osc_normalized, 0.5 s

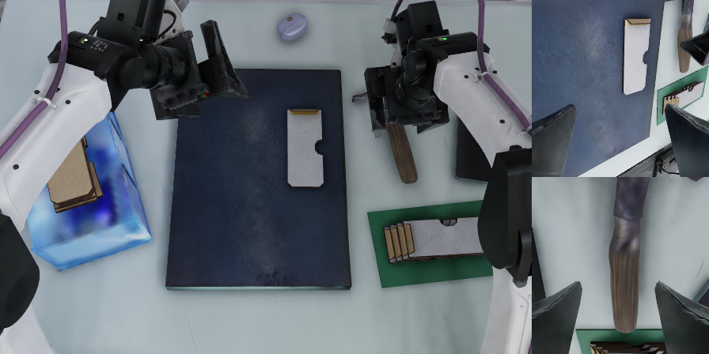R 445 -216 53, 27 3 -96, 12 -99 0, 70. L 421 84 177, 42 -51 -75, 3 -82 57, 84. Camera -4 2 880, 39 1 -92, 2 -100 0

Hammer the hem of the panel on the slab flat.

[0.000, -0.011, -0.027, -0.004, -0.002, 0.008, -0.64, 0.000, 0.000, 0.000, 0.000, 0.000, 0.000, -0.96]
